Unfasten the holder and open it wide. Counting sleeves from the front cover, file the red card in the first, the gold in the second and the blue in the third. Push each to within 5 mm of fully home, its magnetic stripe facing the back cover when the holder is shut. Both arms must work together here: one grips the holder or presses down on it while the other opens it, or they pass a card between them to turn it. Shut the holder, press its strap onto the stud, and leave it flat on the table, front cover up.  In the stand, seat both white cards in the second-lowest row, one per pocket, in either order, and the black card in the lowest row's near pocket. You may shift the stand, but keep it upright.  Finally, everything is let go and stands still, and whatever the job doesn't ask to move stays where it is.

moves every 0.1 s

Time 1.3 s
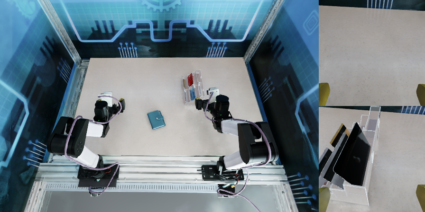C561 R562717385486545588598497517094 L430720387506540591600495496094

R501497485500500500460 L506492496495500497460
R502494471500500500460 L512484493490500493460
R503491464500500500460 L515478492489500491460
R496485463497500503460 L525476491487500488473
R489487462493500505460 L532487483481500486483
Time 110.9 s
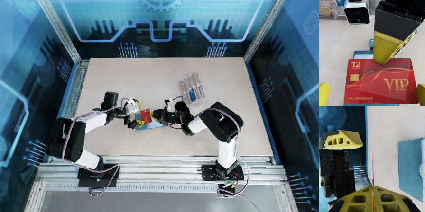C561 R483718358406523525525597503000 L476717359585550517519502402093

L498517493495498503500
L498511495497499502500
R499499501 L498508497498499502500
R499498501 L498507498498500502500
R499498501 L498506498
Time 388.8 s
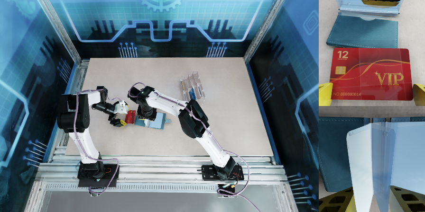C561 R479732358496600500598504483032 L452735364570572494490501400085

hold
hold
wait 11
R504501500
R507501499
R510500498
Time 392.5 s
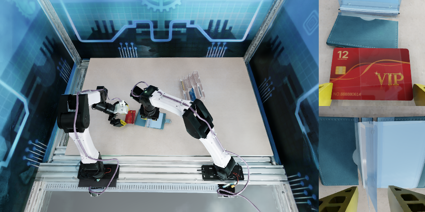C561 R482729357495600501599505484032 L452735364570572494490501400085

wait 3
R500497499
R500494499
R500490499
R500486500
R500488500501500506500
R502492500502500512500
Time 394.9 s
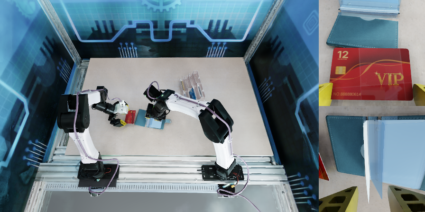C561 R485726357467594505593534484032 L452735364570572494490501400085

hold
hold
hold
hold
R501502500500500499482
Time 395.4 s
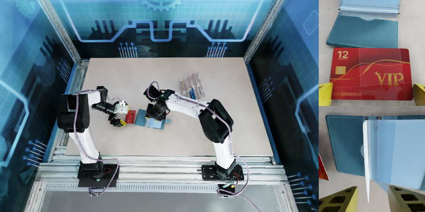C561 R485726357467594505593534484028 L452735364570572494490501400085

R501503500500500499482
R501503500500500499490
R501503500
R500502500
R500502500
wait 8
R503502501500501504500
R507502502501501508500
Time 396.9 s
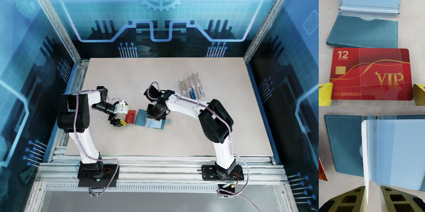C561 R486727356467594505593534484015 L452735364570572494490501400085

R510501503502502511500
R508495505503502514500
R501491507505501518500
R496488507506500520500
R494487508507499520500
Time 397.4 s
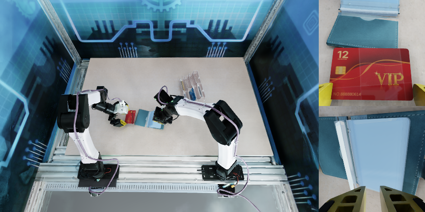C561 R492732355457590506588543481015 L452735364570572494490501400085

R492487508507499520500
R493487508507499520500
R493486508507499520500
R492483509507498516500
R490481509506498513500
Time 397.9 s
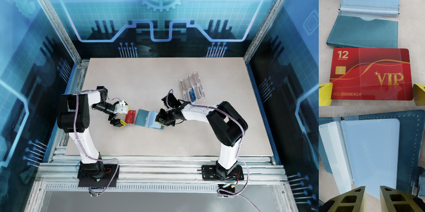C561 R494734355444583508580556481015 L452735364570572494490501400085

R489480509506498510500
R491482507505499508500
R494484505504499506500
R496485504503499505500
R497487504503499504500
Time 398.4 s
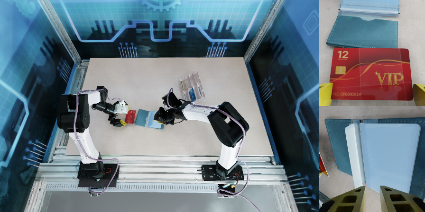C561 R491731356439579510577562484015 L452735364570572494490501400085

R498492503502500503500
R499497501
hold
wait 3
R497504500
R495507501
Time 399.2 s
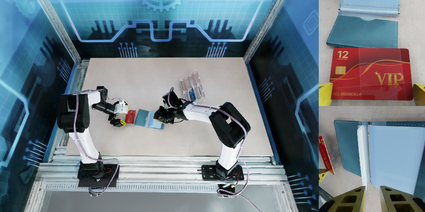C561 R491729357437577512576564486015 L452735364570572494490501400085

R493509501
R492512501
R493515500
R492518500498501498500
R492521499497501497500
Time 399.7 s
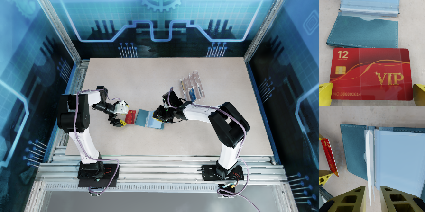C561 R490729358436576513574566487015 L452735364570572494490501400085

R491522499497500497500
R492519499497500497500
R493514500
R494514499498500497500
R494514499498500497500
R494514499498500497500
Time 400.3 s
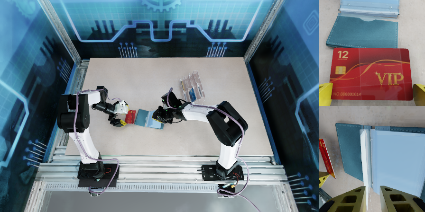C561 R489731358436576513575565486015 L452735364570572494490501400085

R494514499498500497500
R495511500
R496502502
R497497504
R499498502
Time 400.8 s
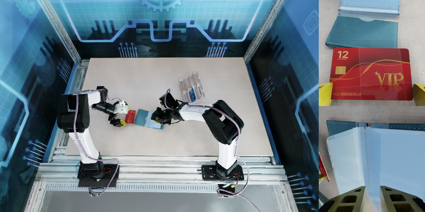C561 R487734358437577511576564485015 L452735364570572494490501400085

hold
hold
hold
hold
R499500500
R496499500
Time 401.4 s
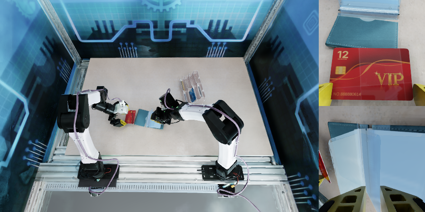C561 R487734358437577512576564485015 L452735364570572494490501400085

R495498500
R495499500
R498502499
R501504498
R503505497
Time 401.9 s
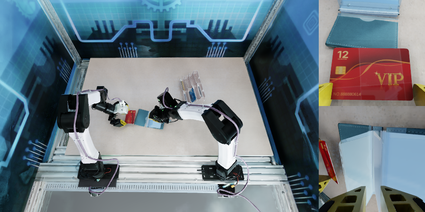C561 R485732359437576512575565486015 L452735364570572494490501400085

R503505497
R503505497
R503505497
R503504497
R502502498
R501502498
R501501499
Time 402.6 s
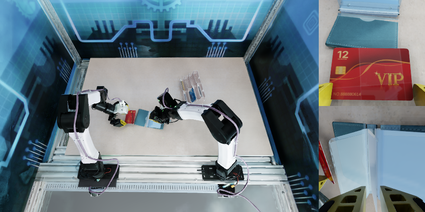C561 R485733359438577511576563485015 L452735364570572494490501400085

hold
hold
R500501500500500500486
R500501500500500500486
hold
R505505499
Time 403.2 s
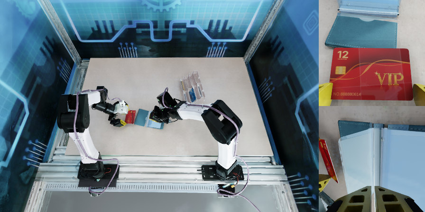C561 R484732359436576511575565486003 L452735364570572494490501400085

R505505498
R504505498
R504505498
R504505498
R504504498
R504504498
R504504498
R504504498
R504504498
R504504498
R504504498
R504504498
R505501498
R506499498
R507496498
R508493498
R509491497
R511490496
R513489495
R513487496
R510487497
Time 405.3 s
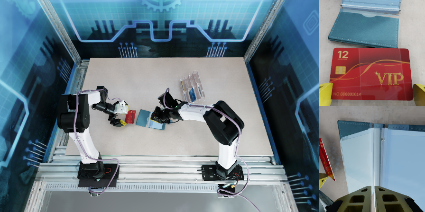C561 R486732358438578512576563485003 L452735364570572494490501400085

R508488499
R505488500
R505488500
R505488500
R505488500
R503488500
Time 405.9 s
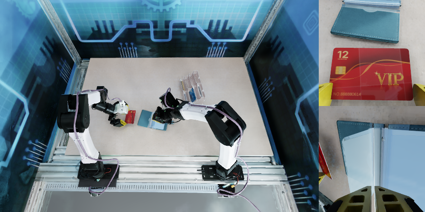C561 R489732357440579511578561484003 L452735364570572494490501400085

R499490500
R495490502502499503498
R494491503502499504498
R493492503502500504498
R493492503502500504498
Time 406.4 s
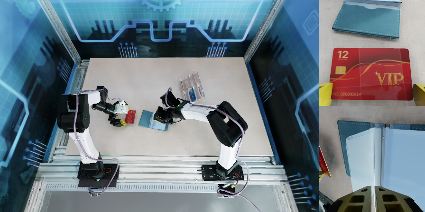C561 R490731357440580510578561484003 L452735364570572494490501400085

R494493503502500504498
R494494503502500503498
R494495503502500503498
R495496503501500503498
R495496502
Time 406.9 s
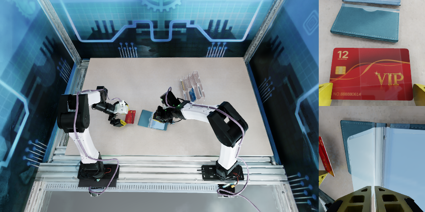C561 R489730357439578511577562485003 L452735364570572494490501400085

R497498501
R498499501
hold
hold
hold
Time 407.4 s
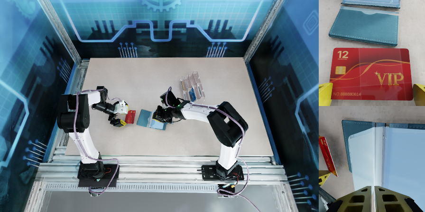C561 R488729357438577511576563485003 L452735364570572494490501400085

hold
R500498500
R500496500
R500495500
R500493500
R500493500
R500493500
R502494499
R505495499
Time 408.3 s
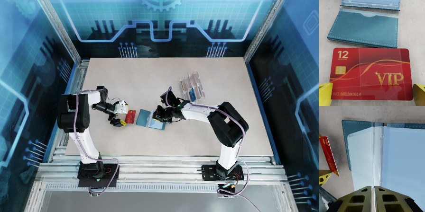C561 R488728358437577512576564485003 L452735364570572494490501400085

R507496498
R509498498
R509501498
R509503497
R508504497499500497498
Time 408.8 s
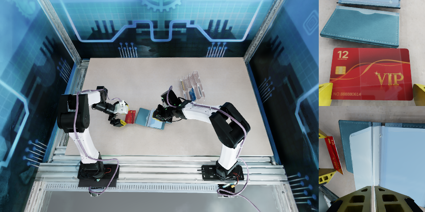C561 R488726358436576512574565486003 L452735364570572494490501400085

R508504497499499497498
R508504497499499497498
R508504497
R506503497
R503502498
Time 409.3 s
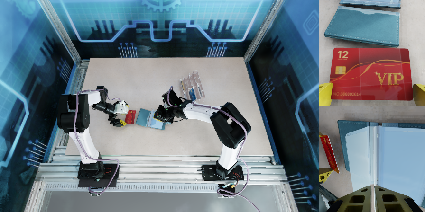C561 R490727357437577511576564485003 L452735364570572494490501400085

R501501499
hold
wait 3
R501502501
R503505500
R505507500
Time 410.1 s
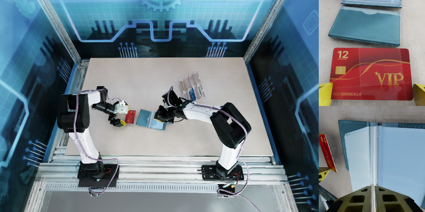C561 R491728357438578511577563486003 L452735364570572494490501400085

R506508500
R503505501
R501505502
R500504502
R499504502
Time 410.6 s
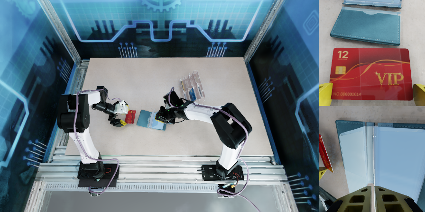C561 R492729356438578510577562485003 L452735364570572494490501400085

R499504502
R499503502
R499503502
R499503501
R499503501
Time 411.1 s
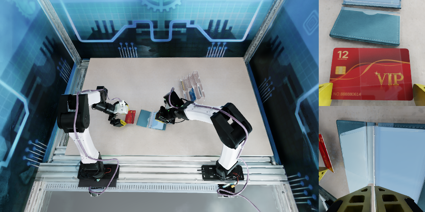C561 R492729356438577511576563486003 L452735364570572494490501400085

R500503501
R500503501
R500503501
R501503501
R500503501
R500503501
R500503501
R500503501
R500503500
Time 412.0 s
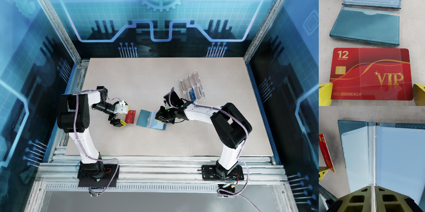C561 R492729356437577511576564486003 L452735364570572494490501400085

R501503500
R501503500
R501503500
R502503499
R502503499
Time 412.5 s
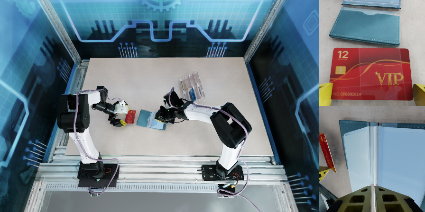C561 R491728357436576511575565487003 L452735364570572494490501400085

R502503499
R502503499
R502503499499501499520
R502503500499501499520
R502501499499501499515
R500495498
R499493498
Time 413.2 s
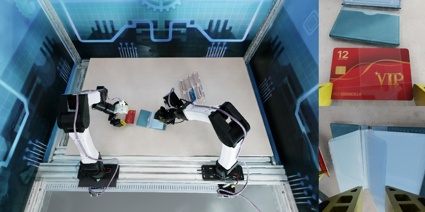C561 R492731357439578512577562485021 L452735364570572494490501400085

R499493498
R503496497
R507499497
R510502497
R510500498502499503500
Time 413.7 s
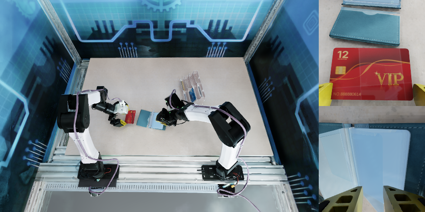C561 R496734356441580510578560482021 L452735364570572494490501400085

R507494500503498504500
R508491500504497504500
R510491499503497503500
R511492498503497502500
R506487499503497502500
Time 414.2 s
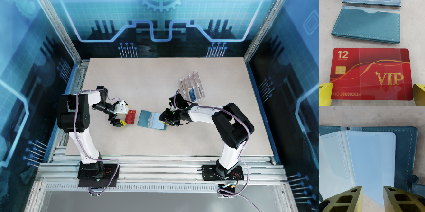C561 R500734356439579511577562482021 L452735364570572494490501400085

R500482498503497502500
R496477498502497502500
R493473499503497502500
R492475501503497503500
R491477504504497503500
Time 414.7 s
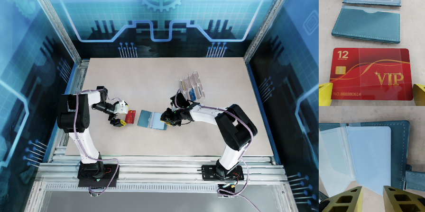C561 R501731355440580510578560481021 L452735364570572494490501400085

R492480505504498504500
R491481505504498504500
R491481505504498504500
R491481505504497504500
R492483505504498504500
